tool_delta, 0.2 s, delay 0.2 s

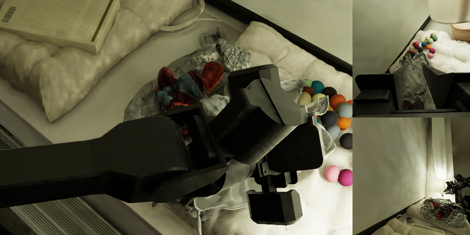R 150 500 340, 65 51 56, 18 61 -77, 30. Camera 712, 0 80 59, 100 0 0

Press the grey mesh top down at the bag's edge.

R501500479498498500499
